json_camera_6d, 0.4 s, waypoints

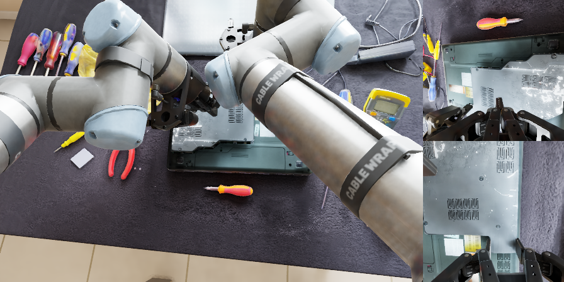R 121 -125 729, 3 43 90, 4 -90 43, 44. L 4 -67 660, 46 28 84, -89 10 45, 1. Camera 702, -4 -30 -95
{"right": {"position": [0.121, -0.125, 0.729], "rotation": [-0.999, -0.024, 0.044, 0.041, -0.904, 0.426], "gripper": 0.044}, "left": {"position": [0.004, -0.067, 0.660], "rotation": [-0.040, 0.953, -0.299, -0.887, 0.104, 0.451], "gripper": 0.001}}

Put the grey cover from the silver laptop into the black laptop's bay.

{"right": {"position": [0.122, -0.123, 0.735], "rotation": [-0.999, -0.025, 0.046, 0.043, -0.902, 0.429], "gripper": 0.003}, "left": {"position": [0.002, -0.062, 0.675], "rotation": [-0.048, 0.951, -0.304, -0.885, 0.101, 0.455], "gripper": 0.000}}
